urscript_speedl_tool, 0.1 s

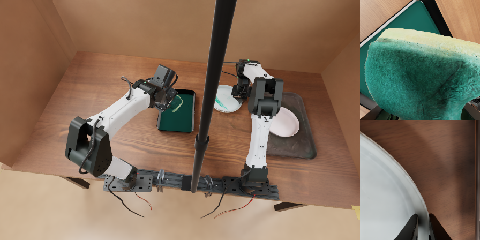R 357 839 627, 21 97 -7, 92 -23 -32, 11. L -35 673 512, 20 83 52, 58 -53 62, 49. Camera 870, 2 86 52, 100 -2 0

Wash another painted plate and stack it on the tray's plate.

speedl(in_tool([0.012, 0.011, -0.074, 0.07, -0.03, 0.01]), a=5) # right
rq_move(255) # right
speedl(in_tool([0.000, 0.000, 0.000, 0.00, 0.00, 0.00]), a=5) # left
rq_move(136) # left
